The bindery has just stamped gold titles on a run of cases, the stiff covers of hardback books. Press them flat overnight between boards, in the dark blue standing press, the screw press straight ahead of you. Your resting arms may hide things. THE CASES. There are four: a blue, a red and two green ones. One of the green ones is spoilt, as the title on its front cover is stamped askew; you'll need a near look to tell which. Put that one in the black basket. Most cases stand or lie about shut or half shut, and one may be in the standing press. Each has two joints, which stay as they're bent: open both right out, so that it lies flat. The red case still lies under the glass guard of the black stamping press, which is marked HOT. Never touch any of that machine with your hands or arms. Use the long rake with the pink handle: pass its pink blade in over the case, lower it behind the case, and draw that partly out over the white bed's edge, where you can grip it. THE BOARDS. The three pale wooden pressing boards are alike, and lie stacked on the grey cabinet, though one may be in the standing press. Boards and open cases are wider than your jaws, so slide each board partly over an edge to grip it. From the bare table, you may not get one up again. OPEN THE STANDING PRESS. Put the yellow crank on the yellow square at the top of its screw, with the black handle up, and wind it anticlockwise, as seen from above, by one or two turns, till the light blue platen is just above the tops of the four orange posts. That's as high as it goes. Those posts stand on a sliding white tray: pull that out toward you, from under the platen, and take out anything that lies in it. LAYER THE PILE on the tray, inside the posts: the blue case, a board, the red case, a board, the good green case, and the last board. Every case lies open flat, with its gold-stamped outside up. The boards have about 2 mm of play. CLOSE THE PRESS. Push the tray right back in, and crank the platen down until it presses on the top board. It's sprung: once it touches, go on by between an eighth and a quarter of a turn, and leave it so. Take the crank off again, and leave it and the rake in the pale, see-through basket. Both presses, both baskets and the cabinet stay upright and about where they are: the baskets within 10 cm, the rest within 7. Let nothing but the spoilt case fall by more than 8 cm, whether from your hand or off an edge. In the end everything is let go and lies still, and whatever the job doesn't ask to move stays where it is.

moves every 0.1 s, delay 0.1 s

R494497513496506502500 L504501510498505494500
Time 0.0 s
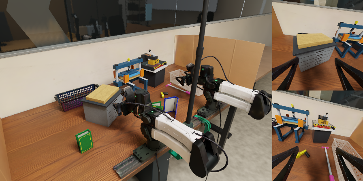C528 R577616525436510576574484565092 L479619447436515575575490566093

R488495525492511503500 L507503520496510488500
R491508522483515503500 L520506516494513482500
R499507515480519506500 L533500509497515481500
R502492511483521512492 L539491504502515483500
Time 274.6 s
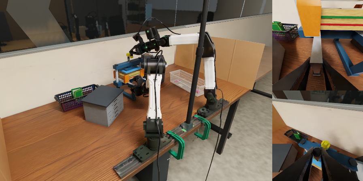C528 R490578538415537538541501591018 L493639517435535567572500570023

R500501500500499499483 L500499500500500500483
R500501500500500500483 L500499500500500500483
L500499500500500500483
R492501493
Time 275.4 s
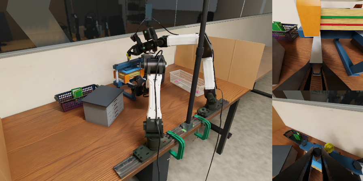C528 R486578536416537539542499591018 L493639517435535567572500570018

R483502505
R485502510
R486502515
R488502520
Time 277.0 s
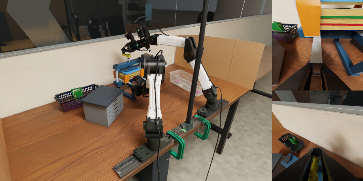C528 R476578555413536534537503593018 L493639517435535567572500570018

R522508526502504498490
R526509523502505497490
R530509520502506497490
R532509514502506496490
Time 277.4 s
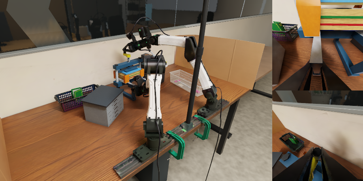C528 R478579557412535532536504593018 L493639517435535567572500570018

R532509507502505496490
R530509498501504496490
R526509489501502496490
R523509482500501497490
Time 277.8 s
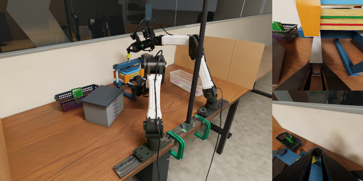C528 R485580559414535537540501592018 L493639517435535567572500570018

R521508478
R518508472499499497490
R513508468499498497490
R508507470499497498490
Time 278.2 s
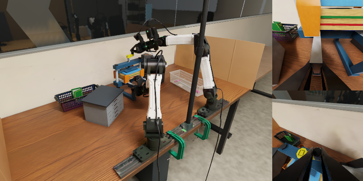C528 R492580557416536541544500590018 L493639517435535567572500570018

R505507470498496499490
R504507469498495499490
R503507469498495499490
R502506469497495499490
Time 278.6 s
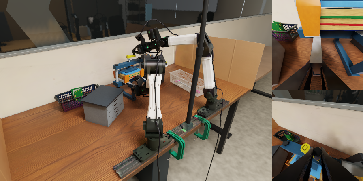C528 R495581553417536543545498589018 L493639517435535567572500570018

R501506470497495499490
R500506471497494499490
R499506470497494500490
R498507470497494500490
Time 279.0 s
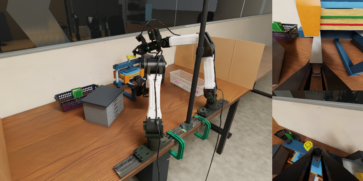C528 R496581550418536543546498589018 L493639517435535567572500570018

R498506472497494500490
R497506475497494500490
R497506477497494500490
R497505478496494500490
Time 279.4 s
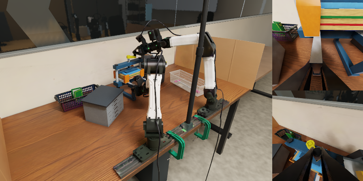C528 R496581549418536544546497589018 L493639517435535567572500570018

R497505478496494500490
R496505478497494500490
R496505480497494500490
R497504486497495500490
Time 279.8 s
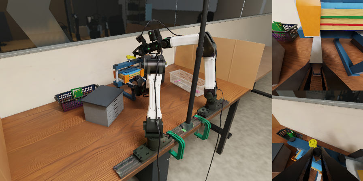C528 R496582546417537542544498590018 L493639517435535567572500570018

R498503494498497500490
R500503502
R502503505
R502503505
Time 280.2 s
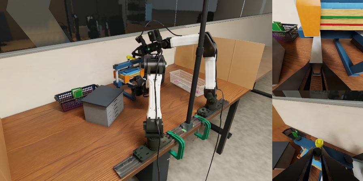C528 R494582542415537537540500592018 L493639517435535567572500570018

R502503505
R502503505
R502503504
R502503504
R502503504
R502502504
R501502504
R501502503
R500502502
R500502502
R501502502
R500502502
R500502502
R500501502
R500501502
R500502501
R500501501
hold
R499502498
R497502495
R495502493
R494502492
R492502490
R490503488
R488503488
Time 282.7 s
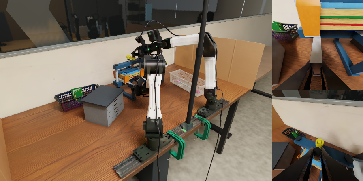C528 R494582541415537538541500591018 L493639517435535567572500570018

R487503487
R486503488
R485502489
R485502491
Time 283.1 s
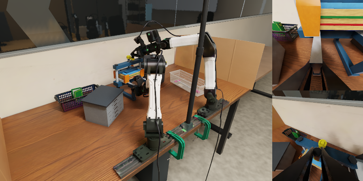C528 R492582539415537538541500591018 L493639517435535567572500570018

R486502492
R489502494
R489502495
R488502496
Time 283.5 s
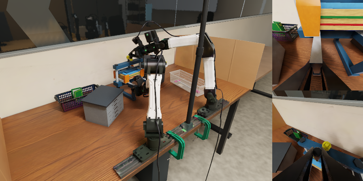C528 R489582537415537537540500592018 L493639517435535567572500570018

R490502496
R492502497
R495502498
R495501498
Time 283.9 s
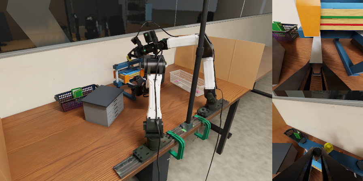C528 R487583537415537537539500592018 L493639517435535567572500570018

R495501498
R495502498
R496501498
R498501499
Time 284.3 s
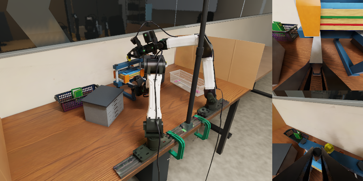C528 R487583537415537537540500592018 L493639517435535567572500570018

R499501499
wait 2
R502500501
R504499502
R505498502
R508497503
R510496504
R509495504
R509495503
R509495503
R509495503
R509495502
R509495502
R508495502
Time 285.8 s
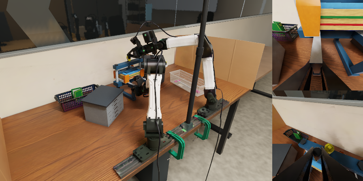C528 R487583537415537538541500591018 L493639517435535567572500570018

R506496502
R505497501
R504497501
R502497500
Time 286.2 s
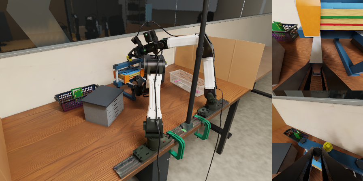C528 R488582537415538537540501591018 L493639517435535567572500570018

R500497500
R500497500
R500497499
R500497500
R500497500
R500497500
R500497500
R500497500
R500497500
R500497500
R500495500
R500492500
R500489499
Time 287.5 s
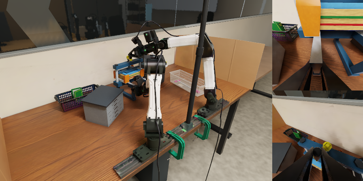C528 R489582537415538537540500591018 L493639517435535567572500570018

R499486499
R498484499
R497482498
R496479497500499503490
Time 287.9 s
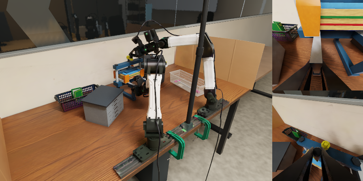C528 R490582538417540538541499591018 L493639517435535567572500570018

R495477497500499504490
R494475497501499505490
R494476497501499505490
R494479497501499505490
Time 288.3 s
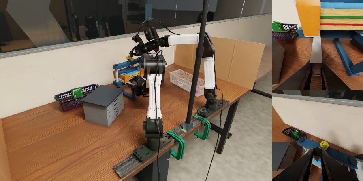C528 R490580538417541539542499591018 L493639517435535567572500570018

R494481497501499504490
R494482497500499504490
R493482497501499504490
R493484497501499505490
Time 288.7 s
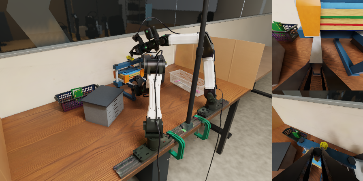C528 R491579538417541539542499591018 L493639517435535567572500570018

R493484497500499505490
R493485497500499504490
R493486497500499504490
R495497499
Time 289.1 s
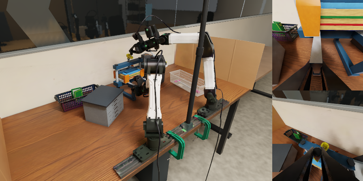C528 R490575538416538538541500591018 L493639517435535567572500570018

R497506500
R497507500
R498507500
R499506501
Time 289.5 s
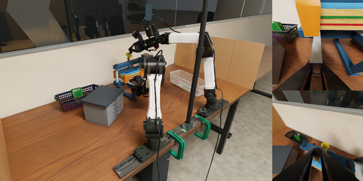C528 R489574537415537538541500591018 L493639517435535567572500570018

R500504501
R500503501
R501503501
R501503500
R501503500
R501503500
R500503500
R500503500
R501503500
R501503500
R500502500
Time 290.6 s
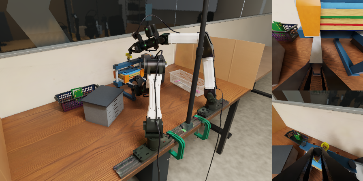C528 R489575538415537538541501591018 L493639517435535567572500570018

hold
hold
R501504499500500498490 L500500500500500500533
R503507499499500497490 L500500500500500500533
R504499498499499497490 L500500500500500500524
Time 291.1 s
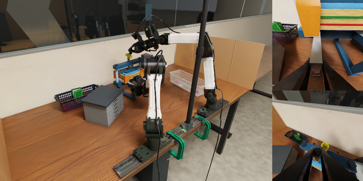C528 R489575537415538538541501591018 L493639517435535567572500570037

R505490497499499497490
R511475494 L498503497498499500500
R518462491 L497505495497498501500
R530462495501501503490 L505500488498498501500
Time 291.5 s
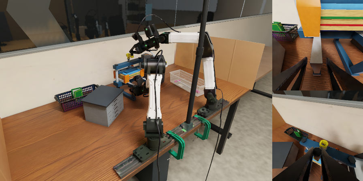C528 R491577536418544537541501591018 L493639517434535567572501570050

R542461498500502503490 L513496482
R540463501500503504490 L516495480
R543477509499505502490 L519499479
R544491513498507500490 L518503477497499500500
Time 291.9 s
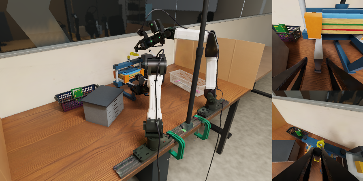C528 R500570535419545538543501590018 L495635514433534566570500571050

R548500516496508498490 L518504476496499500500
R536494511498506500490 L513504481
R537492510498505501490 L514502483499500500500
R540494510498505501490 L517502482500501499500
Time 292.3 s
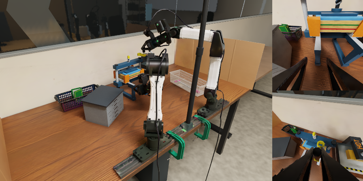C528 R512573539424549542549503587018 L500632509433534566570501571050

R547498513497507499490 L521502480499502499500
R535494509498505500490 L516504484
R534495508499505501490 L508507488
R538499509498506500490 L503511491
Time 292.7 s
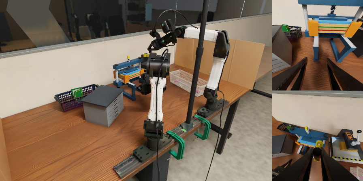C528 R523575543428553545555504583018 L506629506435533568571498570050

R546502512497507499490 L501513491496500500500
R534496508499505500490 L502513492497501501500
R533497507499504500490 L502512492497501501500
R536501508499504499490 L502509495
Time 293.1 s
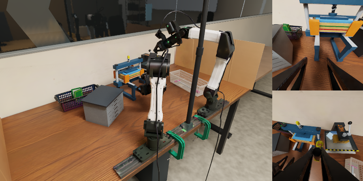C528 R533579547433557548561506579017 L506631505434534567571498570050

R544505511498506498490 L502506498
R533499507500504499490 L501504499
R531499506500503499490 L500504499
R535503507500503499490 L500503499
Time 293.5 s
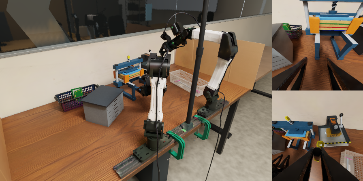C528 R544582551438561550567507574017 L506632504435534567572499570050

R543507510499505498490 L500503500
R531502505500503499490 L500502500
R529500505501503499490 L500502500
R532502507501503499490 L500502500
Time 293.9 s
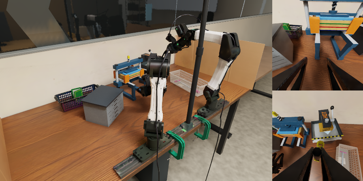C528 R555587555443564552572508569017 L506632504435534567571499570050

R541506512501505498490 L500502500
R529502506501503498490 L500502500
R528502506502502498490 L500502500
R531504507502502498490 L500502500
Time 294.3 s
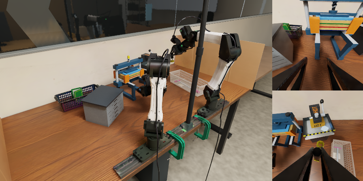C528 R565591560448566554577507564017 L506632504435534567571499570050

R539508512501505498490
R527502507502502499490
R526502507502502499490
R529505509502502498490
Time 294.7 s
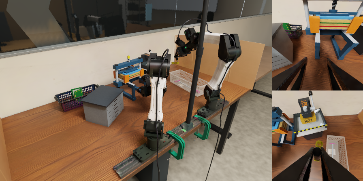C528 R575596563454569556581507559017 L506632503434534567571499570050

R537509513502505497490
R527506510502503498490
R527509509501502497490
R530513511500503496490
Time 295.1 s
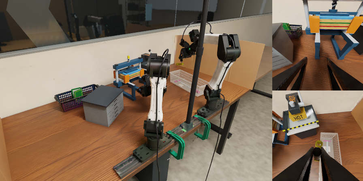C528 R585599567459570559584504553017 L506632503434534567572500570050

R535518513499505495490
R529516511499503496490
R525514508499503497490
R522513506499502497490
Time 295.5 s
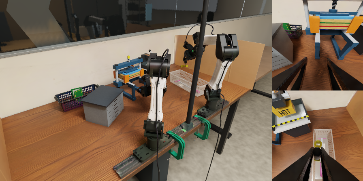C528 R595605570466573559588502548017 L506632503434534567572500570050

R520513504498502498490
R517511504
R514508504499501498490
R512506503
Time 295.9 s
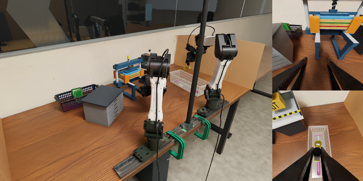C528 R600609571469575558589502545017 L506632503434534567572500570050

R511505502
R511504502500500499490
R510505502500500499490
R510504502500500499490
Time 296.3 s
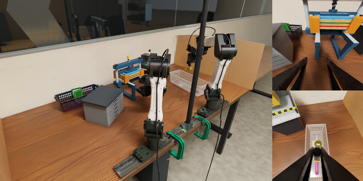C528 R603611572471576558590501544017 L506632503434534567572500570050

R509503502
R506502501
R504500501
R503500500
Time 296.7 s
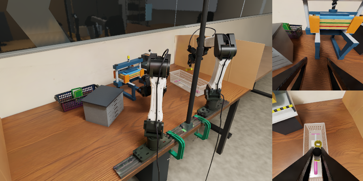C528 R605612572472577558590501543017 L506632503434534567572500570050

R504499501
R503499501
R502499500
hold
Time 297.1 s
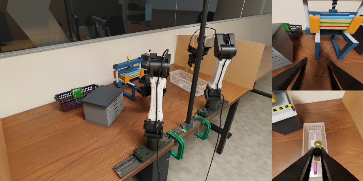C528 R605612573472577558590500544017 L506632503434534567572500570050

hold
hold
hold
hold
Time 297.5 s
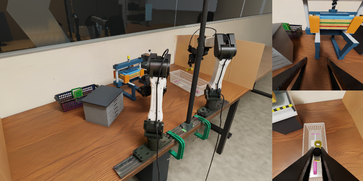C528 R605612573471577558590500544017 L506632503434534567572500570050

R501511505502501500490
R501523509504500500490
R502538505
R503546500
R502534497497501500490
